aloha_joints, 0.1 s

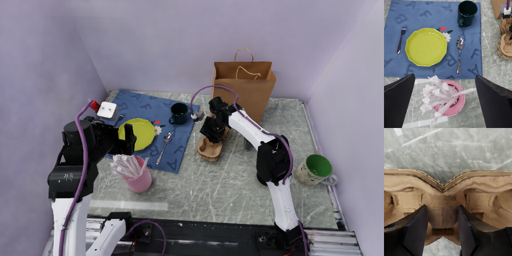R joints 30 133 115 -54 -16 -37, 419 -33 58, 13 39 -91, 94 -34 -1, 40. L joints 3 50 78 -55 12 6, 238 287 347, 89 -15 -43, -17 -99 0, 87. Camera -120 39 935, 56 3 -83, 5 -100 0
[0.059, 0.879, 1.365, -0.957, 0.207, 0.101, 1.00, 0.522, 2.315, 2.005, -0.947, -0.278, -0.652, 0.46]

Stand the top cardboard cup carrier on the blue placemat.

[0.059, 0.879, 1.365, -0.957, 0.207, 0.101, 1.00, 0.522, 2.313, 2.172, -1.154, -0.270, -0.634, 0.33]
